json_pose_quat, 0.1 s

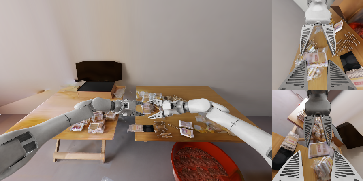R 652 -65 131, 46 77 -45, 71 0 71, 103. L 655 -20 132, 45 -77 -46, -71 1 -70, 67. Base. Camera 42 27 634, 87 1 -50, 0 -100 0
{"right": {"position": [0.652, -0.065, 0.131], "rotation": [0.032, -0.478, -0.705, -0.523], "gripper": 0.103}, "left": {"position": [0.655, -0.020, 0.132], "rotation": [0.033, 0.477, -0.708, 0.520], "gripper": 0.067}, "base": [0.000, 0.000, 0.000]}

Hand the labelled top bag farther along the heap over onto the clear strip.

{"right": {"position": [0.652, -0.064, 0.132], "gripper": 0.105}, "left": {"position": [0.656, -0.020, 0.132], "gripper": 0.048}}
